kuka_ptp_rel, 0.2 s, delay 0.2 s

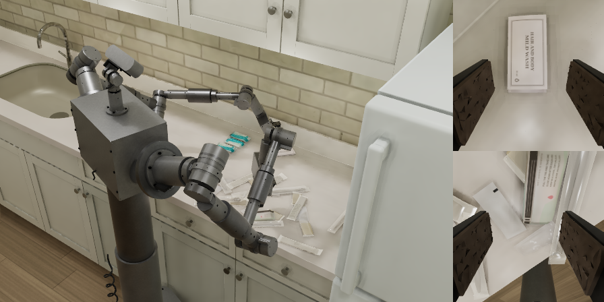R joints 130 -102 -88 -95 23 126 60, 380 -182 85, -4 8 -100, -46 -89 -6, 51. L joints 25 102 -63 -51 -27 69 -23, 700 89 69, 43 -20 -88, -44 -90 -1, 55. Camera -553 -1268 1275, 48 67 -56, 81 -59 0

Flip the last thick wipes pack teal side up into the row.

R: PTP_REL {A1 0.00, A2 -0.07, A3 -0.47, A4 -0.38, A5 -0.78, A6 0.26, A7 0.64}
R: GRIP(50.6)
L: GRIP(54.6)
